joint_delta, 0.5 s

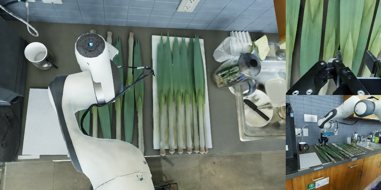R joints 29 40 -20 -83 16 120 4, 700 176 201, 1 2 -100, -1 100 2, 45. Camera 489 141 998, 15 -16 -97, -16 -98 14

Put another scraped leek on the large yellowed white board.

R498510500515489484515501
